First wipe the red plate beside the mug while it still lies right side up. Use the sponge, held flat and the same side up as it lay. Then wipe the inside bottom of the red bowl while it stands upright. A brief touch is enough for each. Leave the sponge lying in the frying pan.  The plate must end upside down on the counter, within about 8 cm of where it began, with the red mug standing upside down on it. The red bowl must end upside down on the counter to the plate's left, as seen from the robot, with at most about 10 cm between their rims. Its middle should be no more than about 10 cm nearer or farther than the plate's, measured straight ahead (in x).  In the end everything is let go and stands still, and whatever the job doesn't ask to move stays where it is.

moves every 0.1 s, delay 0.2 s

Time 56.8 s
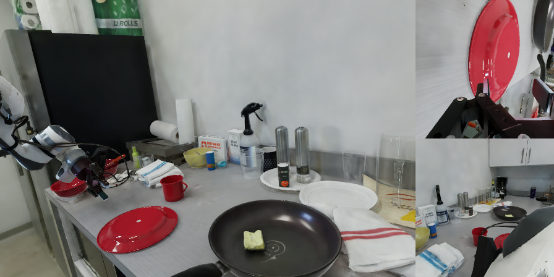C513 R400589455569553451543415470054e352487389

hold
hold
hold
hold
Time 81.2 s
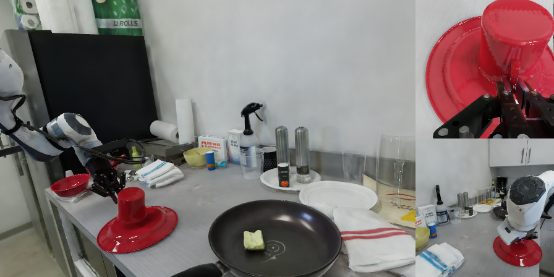C513 R420591436551577461443497418009e363468369

R504502513498500490491
R504502513498499490491
R503502512498499490491
R502504512497499489491
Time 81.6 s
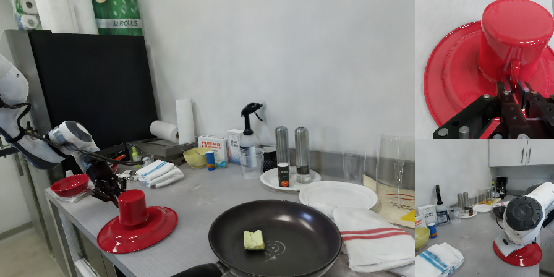C513 R421594437558570457443497418009e362472375

R501503512498499490491
R502501512500499492491
R502499512501499494491
R503496511502499495491
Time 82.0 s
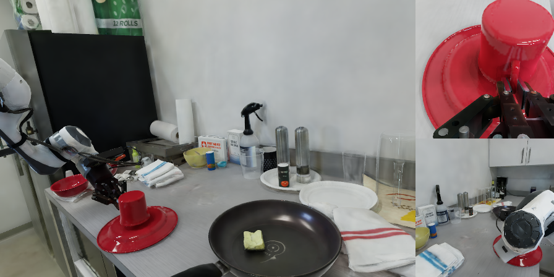C513 R421596437561565455443497418009e360474378

R503494511502500496491
R502494511502500496491
R501496509502500497491
R499499506
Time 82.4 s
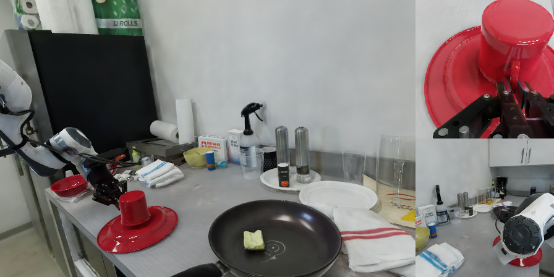C513 R421596438563563454443498418009e360476379

R498501503
R498502500
hold
hold
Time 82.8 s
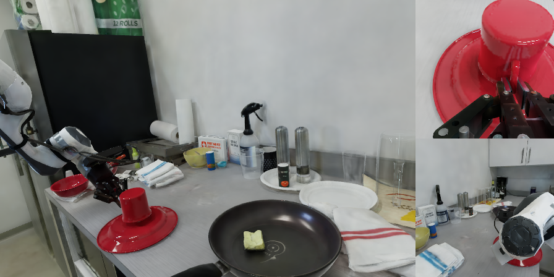C513 R421595440565562456443501418009e360476380

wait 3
R501503500
R500507500
R500509500
R500511501
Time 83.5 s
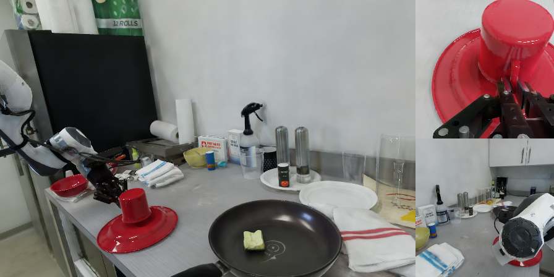C513 R421596440565562455443501418009e360476380

R500510501
R500509502
R500507503501499501519
R500505504501499501519
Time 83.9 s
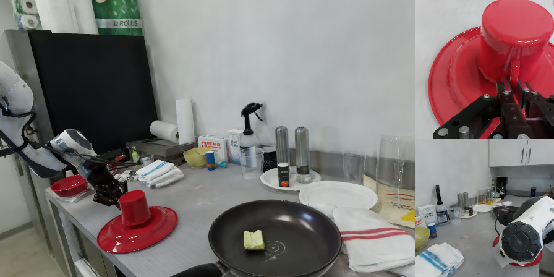C513 R421597439565561455443500418009e360477381

R500504504501499501518
R500505504501499501509
R500505503
R500505503
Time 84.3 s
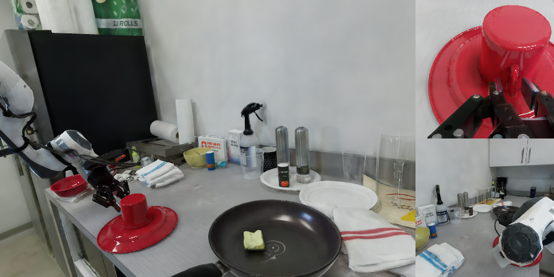C513 R421598439565561455443500418027e360477381

R500505503
R500504502
R500502501
hold
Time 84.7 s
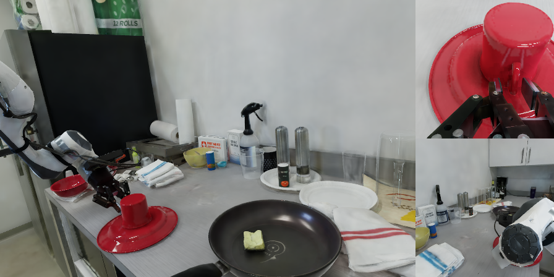C513 R421599440565561455443500418028e360478382

hold
R489487508
R478475515
R467468520501496505514
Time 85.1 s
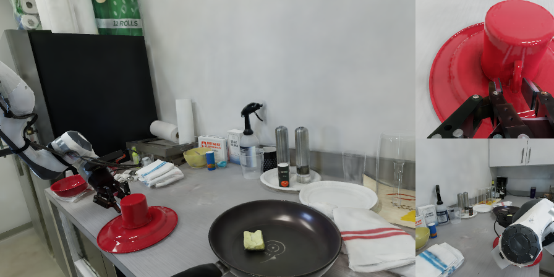C513 R421599440565562456443500418028e360478382

R460465520502494510514
R464469512501494512512
R465472509502492515500
R466477508502490519500
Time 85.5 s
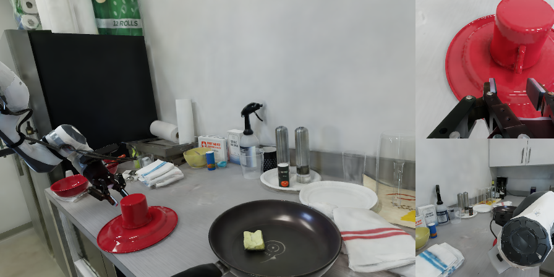C513 R414594448565566461448501414041e359476380

R462483510504487522500
R459486510505486523500
R457489510506484523500
R454491511507484522500
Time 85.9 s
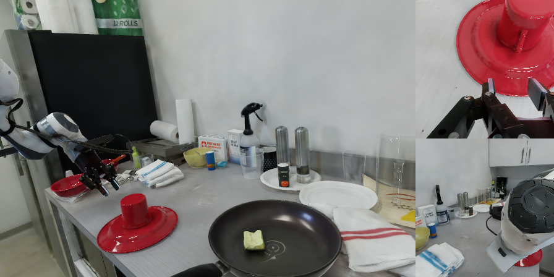C513 R406588455559575469457497410043e359472375

R453493512507483521500
R452496512508483520500
R463497505505487515500
R464498505506487514500
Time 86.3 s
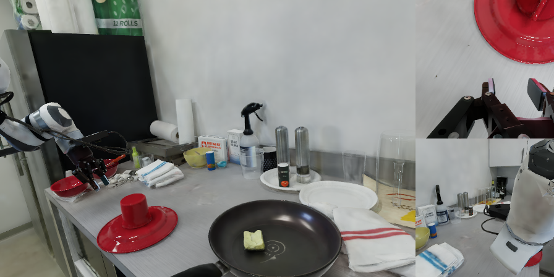C513 R394585463546587484473497404043e360468370

R462499508507486514500
R468499505506488512500
R466498506506487513500
R463497508507486513500
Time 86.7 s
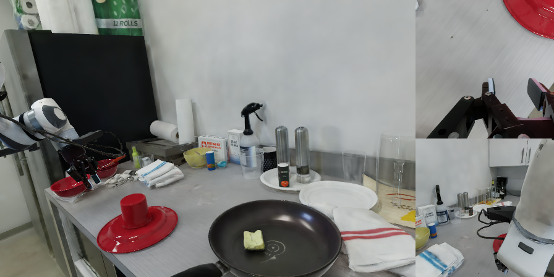C513 R382585470534594498489502401043e360466367

R469497505506488511500
R466497506508487511500
R463497509509485512500
R470497504507488510500
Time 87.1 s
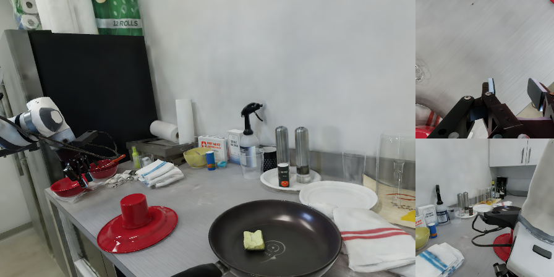C513 R372586476523597509502509400043e360466366

R469498506508487510500
R466499509510485510500
R462501512513483511500
R462504511514482510500
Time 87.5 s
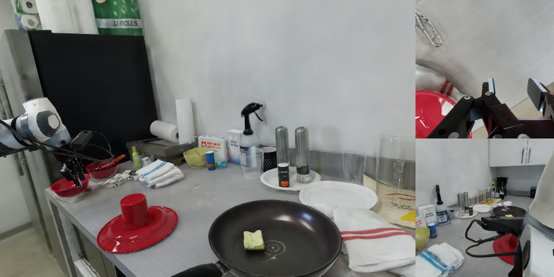C513 R364585481513597519512518402043e360465366

R473506506510487508500
R478508504509488506500
R481508505509489506500
R482508505509490505500
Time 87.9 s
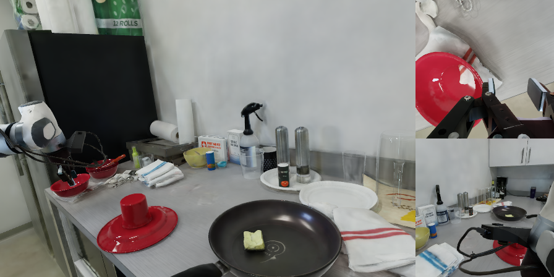C513 R352585487498594535527534410043e361466366

R485508503507492504500
R488508501506493504500
R489506501505494503500
R491506500504495503500
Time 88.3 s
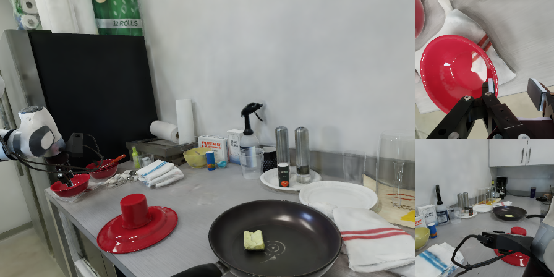C513 R347586490490590543533543416043e363467368

R492506500504495503500
R491506499503495503500
R492507499504495502500
R494506498502497502500
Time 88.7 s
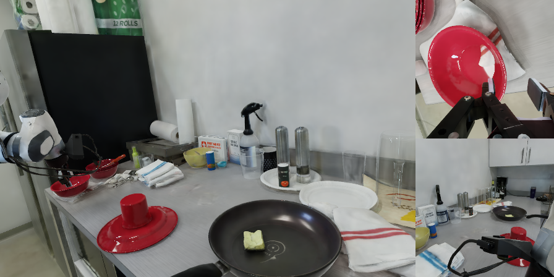C513 R344587492485587547536549421043e366469370

R496506496
R498505494
R498504494
R499504494
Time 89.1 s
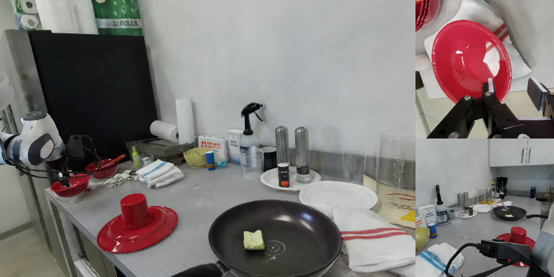C513 R342587493482586548538551423043e368470371

R499504495
R499503496
R500501497
hold
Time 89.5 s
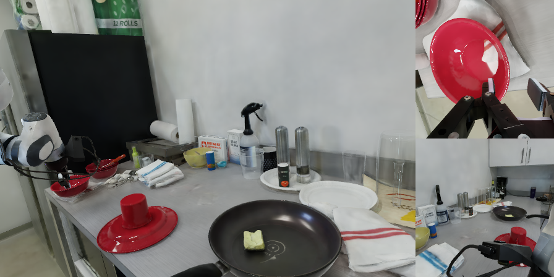C513 R342588492482586548538551423043e368470371

hold
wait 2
R497508506501500500493
R495515511501500500493
R494520514501500500495
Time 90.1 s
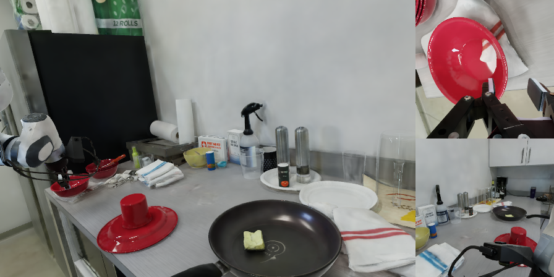C513 R342589492482586548538551423042e368470371

R495524516
R497522518
R498519519
R500513517
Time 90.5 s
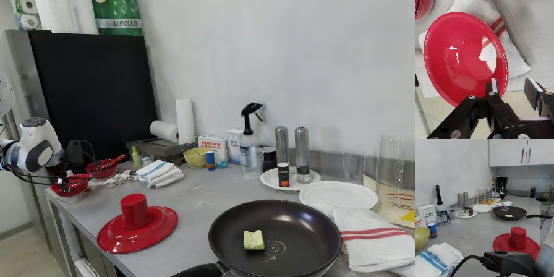C513 R340593493481585549538552424035e367472374

R500511515
R500510514
R500511514
R500512514
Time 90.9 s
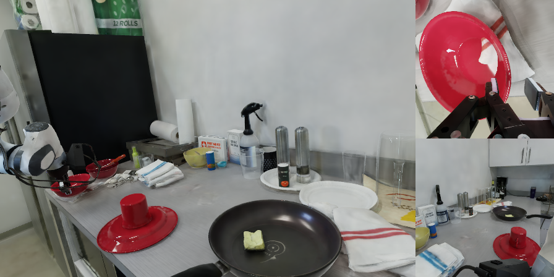C513 R339596495481585549538552423035e367475378

R500513514
R500510513
R501508511
R501506510
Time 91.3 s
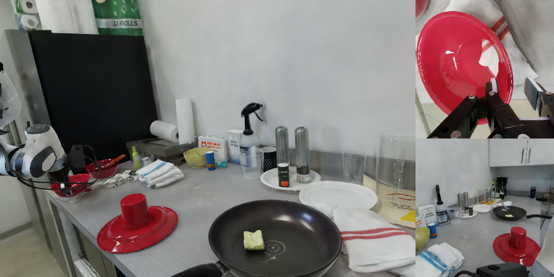C513 R339599496481585549538552423035e367476379

R502504509
R502504509
R502504508
R501504507500500499465
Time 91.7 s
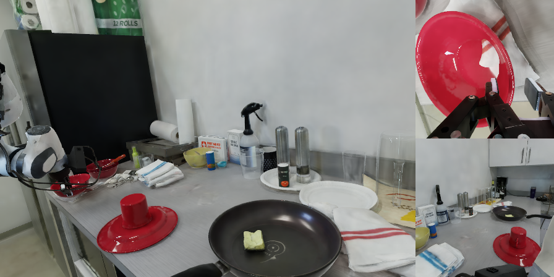C513 R339599497481585549538552423035e367477380

R500504505500500500465
R500502503499500500468
R500500501499500500477
R500499499499500500487
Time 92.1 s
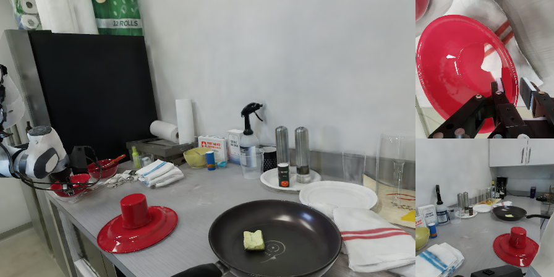C513 R339600499482585549539552424023e366478382

R500499498499500500494
R500498499500500500494
R500497499500500500494
R500497499
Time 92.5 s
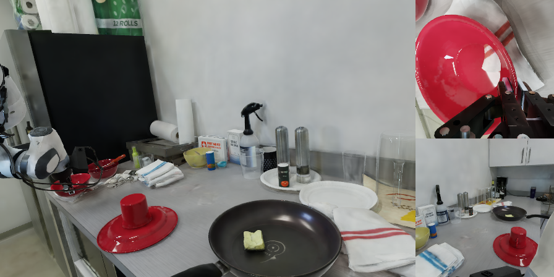C513 R339601499482585549538552424006e367479382

R500497499
R500498498
R500498498
R500498498
R500498498
R500498498
R500498498
R500498498
R500498498
R499499498
R499500498
R499500498
R499501498
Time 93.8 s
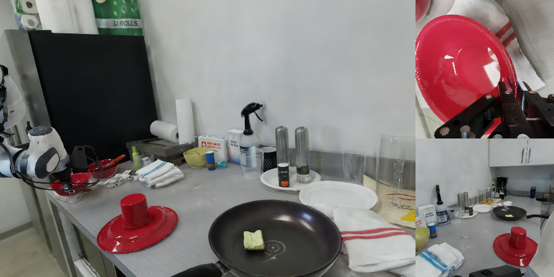C513 R339600499482585549538552424006e367479382

R500501498
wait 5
R505483496
R510466491499500499494
R524457478498498492494
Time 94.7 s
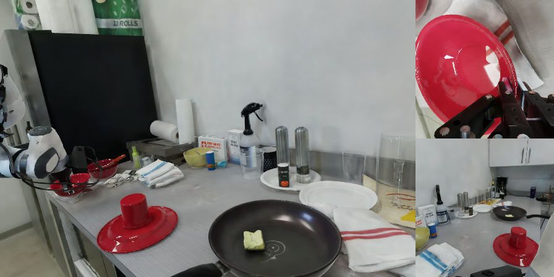C513 R339600499482585549538552424006e366478381

R536454466496495485494
R541461460495493481494
R541469458495493479494
R534477463496494481494
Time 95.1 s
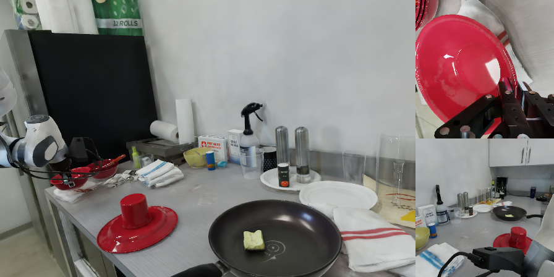C513 R345590495487587547544548424006e365471373

R531481466496494481494
R531482468495494480494
R524486477496495484494
R524484480496494483494
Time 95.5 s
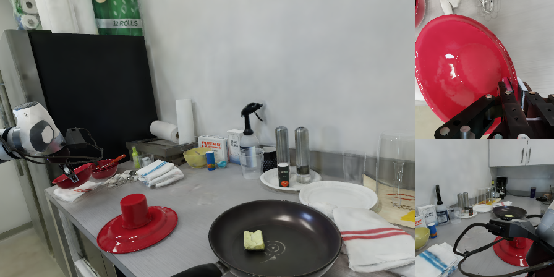C513 R357582484502591542557533425006e361463361

R525483482496493481494
R526482484495492478494
R526481486495492476494
R524482490495492476494
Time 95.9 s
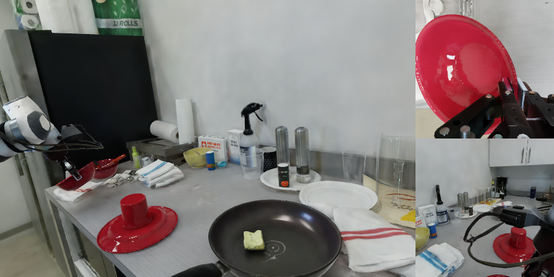C513 R365578477517591538567518428006e360460355

R522482493495491475494
R521483497495491475494
R520484500495491475494
R518484504495491475494
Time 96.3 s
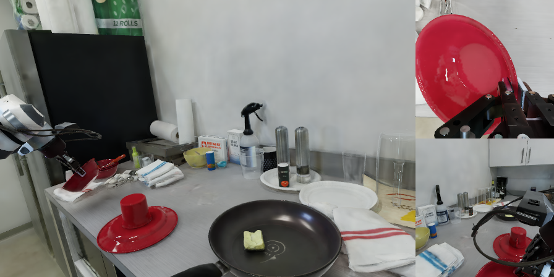C513 R373574472534587535573499432006e359458350

R517484507495491475494
R515485509495490475494
R514486510495490475494
R512489511494490475494
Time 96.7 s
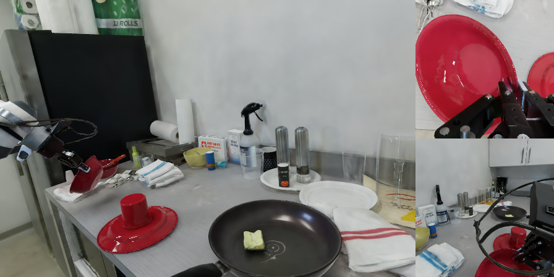C513 R381569469555576534575473440006e358458349

R510492512494491475494
R507496513494491476494
R505500514493490476494
R504503514493490475494
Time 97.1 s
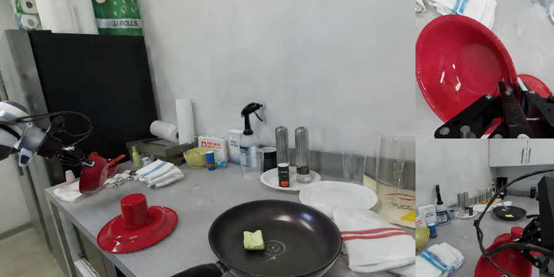C513 R386564469570562535570451448006e356458349

R503505514493490475494
R502507513493490475494
R500509512493491475494
R499511511493491475494
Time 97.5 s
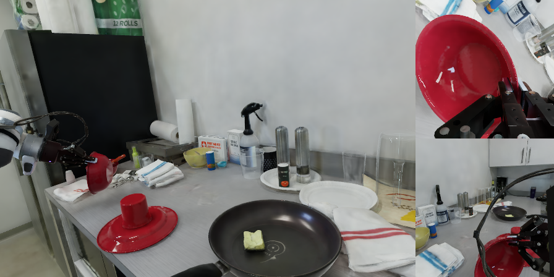C513 R390562470580545539559432457006e355459353

R498513511492491474494
R496515512492490474494
R495517512492490474494
R494518512492490474494
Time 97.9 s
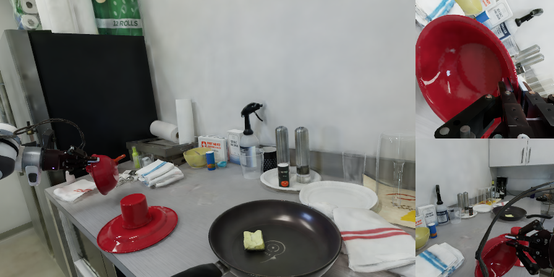C513 R392562471586529542545418464006e353462358

R494519511492490474494
R494520511492491474494
R495520511491491474494
R495520511491491473494
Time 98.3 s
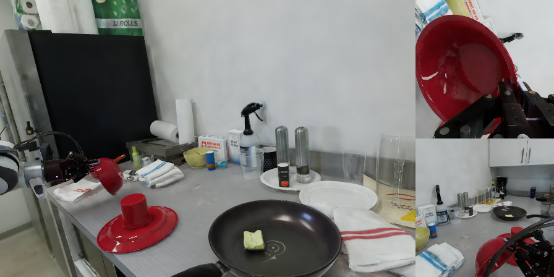C513 R392564472587507550523406473006e350466367

R496520511491491472494
R496522510491492474494
R495523510491493477494
R495521509492495482494
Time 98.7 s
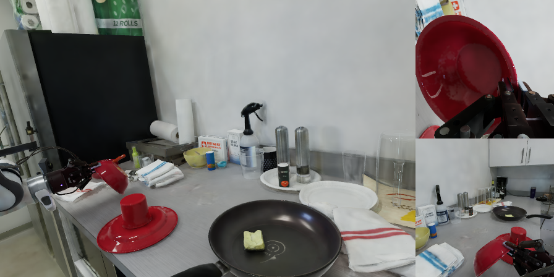C513 R391567473582489557502402478006e347472375

R495518508494497487494
R495517508495498490494
R495516509496498493494
R496517510496499494494
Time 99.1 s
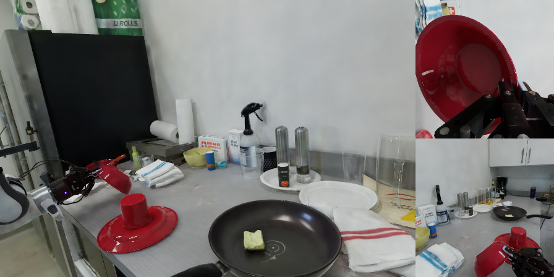C513 R391571473577480561489402482006e345477380

R496516510496499494494
R497514509497499495494
R497512509497499495494
R497511509497499495494
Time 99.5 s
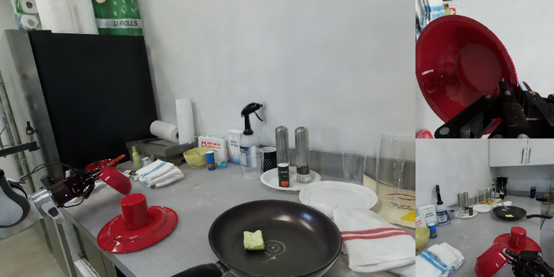C513 R391573474576479562487402483006e345479382

R497510509497500496494
R497510508497500496494
R497509507497500496494
R498507505498500497494
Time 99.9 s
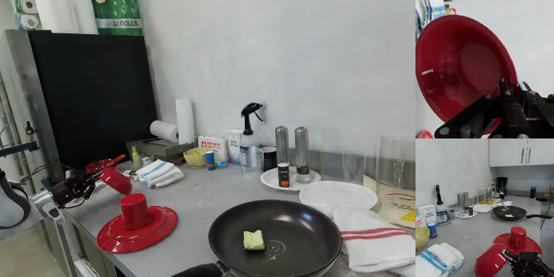C513 R391574474575478562486402483006e344480383

R499504503
hold
hold
R501497499
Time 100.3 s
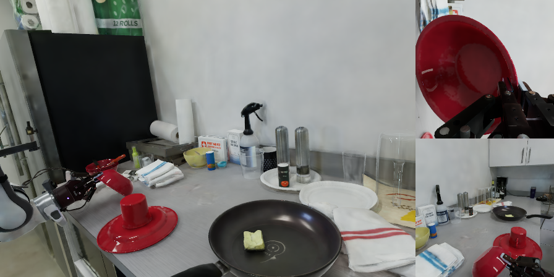C513 R390577476575477563483403485006e343483385

R500497499
R500498498
R500498498
R500498498
R500498498
R500498498
R500498498
R500498498
R500499498
R500500498
R500500498
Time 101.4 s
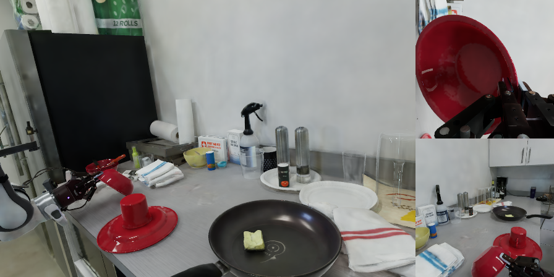C513 R390576476575477562483403485006e343483385

hold
hold
hold
hold
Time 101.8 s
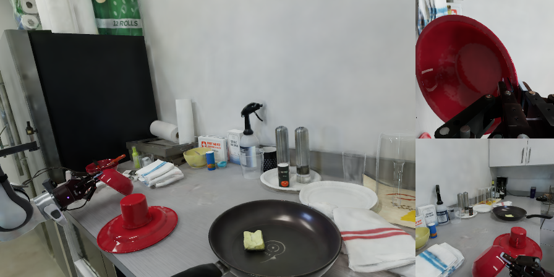C513 R390576476575477562483403485006e343483385

hold
R500507501
R500512501
R496512498497500504517
R493512495494500507517
R491513492491500511530
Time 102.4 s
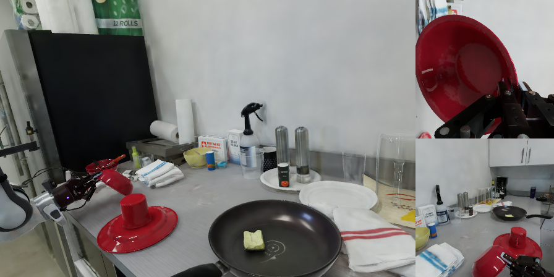C513 R390576476575477562483403485006e343482385

R491512489489501514522
R493513488487502516526
R495514487485502518517
R497517488485502518521
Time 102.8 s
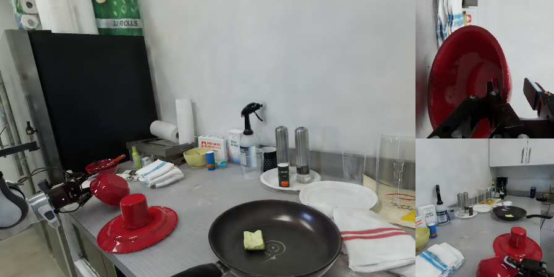C513 R386580475575489566491401493037e344479381

R499519489485503518513
R501521491485503518521
R501523493485503518513
R502524495486502517517
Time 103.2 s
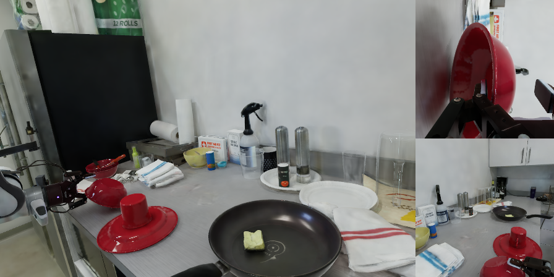C513 R384584473575511566508401507061e348472375

R502524496487502516512
R503524498489503514513
R503523499489503513507
R501522501491503511505
